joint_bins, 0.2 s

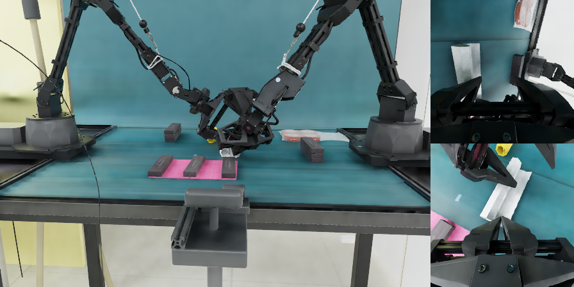R joints 20 27 25 -63 54 130, 4 -50 15, 65 32 -69, 45 -89 0, 0. L joints 10 22 29 1 -19 -91, 85 -55 62, 13 -82 -55, 10 -54 83, 66. Camera -936 -62 265, 97 7 -23, 7 -100 0

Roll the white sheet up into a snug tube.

128 118 130 132 131 118 0 128 128 128 129 127 127 253
